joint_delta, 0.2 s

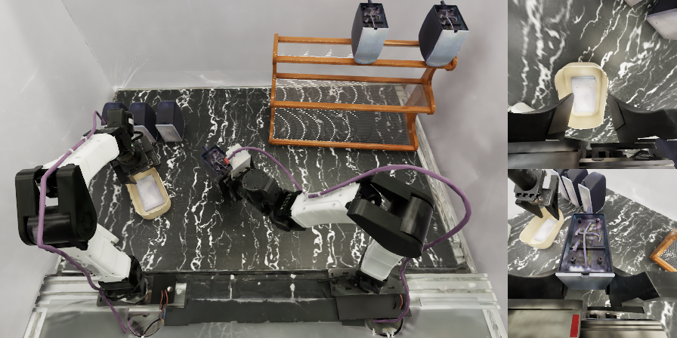R joints 59 96 40 39 18 5, 278 58 118, 74 62 -26, 64 -76 0, 61. L joints 2 97 62 -37 -6 -25, 337 322 59, 32 13 -94, 49 -87 5, 70. Camera -139 -20 849, 51 0 -86, -4 -100 -2

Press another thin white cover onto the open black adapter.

R501521490543502496479 L502504487454503522499
